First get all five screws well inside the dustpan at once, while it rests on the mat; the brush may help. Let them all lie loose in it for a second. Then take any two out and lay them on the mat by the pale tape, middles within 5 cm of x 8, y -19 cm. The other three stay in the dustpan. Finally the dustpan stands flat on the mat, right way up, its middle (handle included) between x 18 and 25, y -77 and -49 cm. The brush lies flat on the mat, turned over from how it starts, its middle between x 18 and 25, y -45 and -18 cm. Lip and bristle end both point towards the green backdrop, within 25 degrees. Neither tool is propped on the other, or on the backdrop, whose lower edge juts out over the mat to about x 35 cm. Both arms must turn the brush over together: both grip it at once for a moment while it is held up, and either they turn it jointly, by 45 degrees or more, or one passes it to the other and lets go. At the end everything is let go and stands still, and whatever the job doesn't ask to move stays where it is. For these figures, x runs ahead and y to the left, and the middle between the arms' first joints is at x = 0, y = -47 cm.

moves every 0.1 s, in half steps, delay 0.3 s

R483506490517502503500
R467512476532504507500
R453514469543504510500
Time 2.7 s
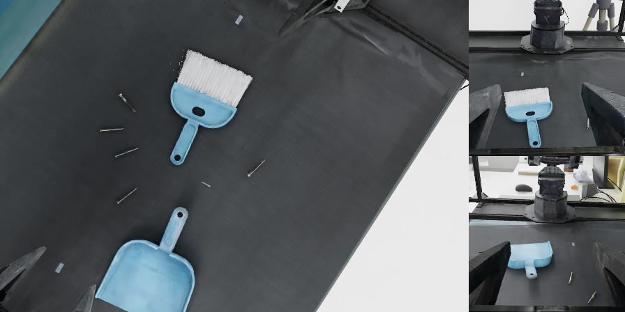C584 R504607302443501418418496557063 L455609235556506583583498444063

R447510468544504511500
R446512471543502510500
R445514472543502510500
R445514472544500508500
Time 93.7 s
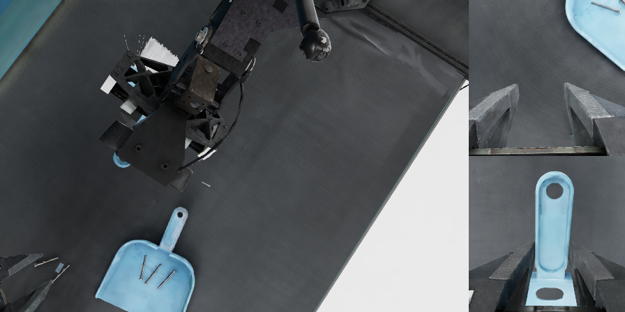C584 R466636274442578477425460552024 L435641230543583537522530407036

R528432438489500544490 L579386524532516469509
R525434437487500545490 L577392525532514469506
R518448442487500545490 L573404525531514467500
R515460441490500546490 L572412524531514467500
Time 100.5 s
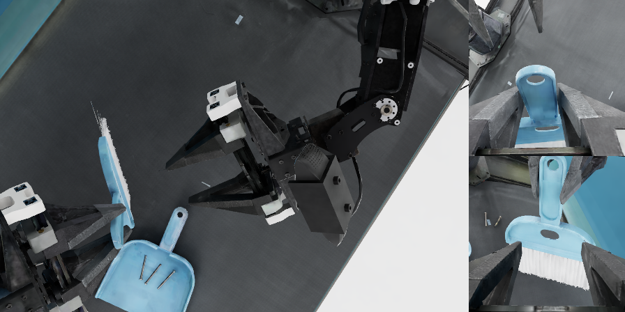C584 R484609257410525465457444570045 L469610247575550543507559419024

R534536521503490476500 L461546517496502529490
R531540525503488476500 L459554518497502531490
R530540523504488478500 L461554517496502529490
R524540525503490476500 L459556518496502529490
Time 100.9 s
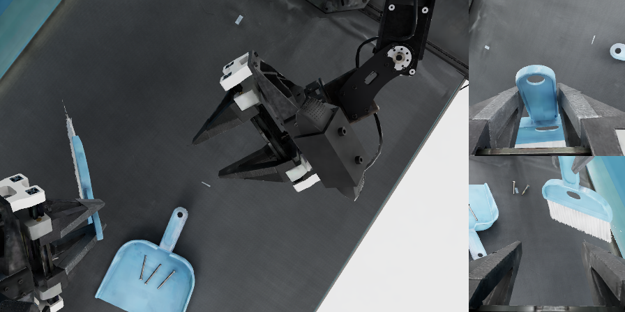C584 R491614264417540460444452568045 L461619249562568539490556418024

R518544526505492475500 L456564520495502532490
R514544527503492476500 L456562520496502529490
R514544527503492476500 L454564522495502532490
R511544527504490473500 L453568520495504532490
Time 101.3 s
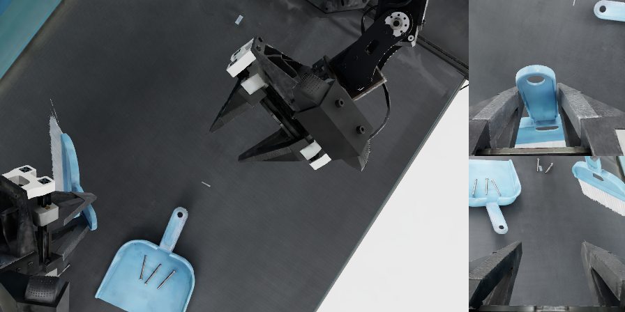C584 R496619269426551456434459563045 L454629251550579536478551417024

R511544524505492475500 L455568516495504532490
R509540520503492476500 L455570516495504532490
R511542519502492474500 L452574515495504535490
R509536513501492477500 L459568511495504532490
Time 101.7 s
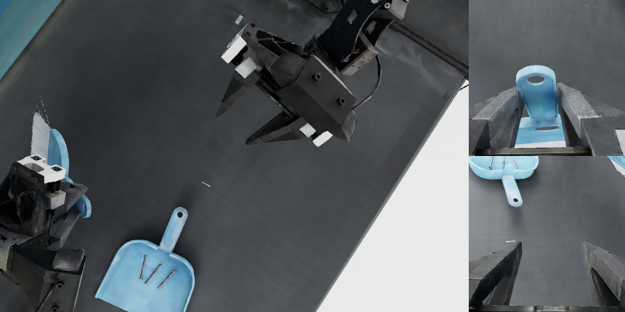C584 R497624274436561453426468559045 L447640254535588532467544416024

R506532513500494478500 L461570510494504533490
R505532511503494479500 L463574510493506536490
R505530507502494482500 L470564506494508531490
R505528507501494480500 L471564508495508535490
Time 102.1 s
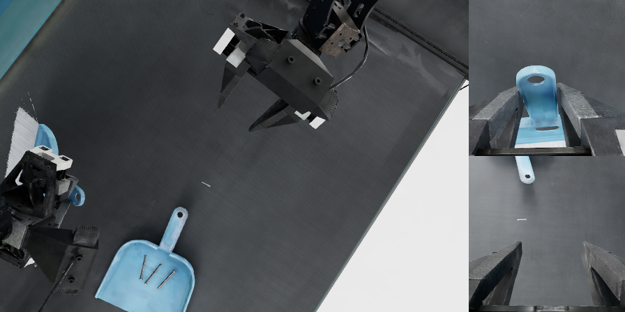C584 R498629279446568451420477556045 L439651257518594530459534415024

R506528505501494480500 L471568508494508538490
R503522501500496483500 L478556507495508532490
R502520499499496484500 L484546508496510529490
R503518498499496484500 L483540511498508528490
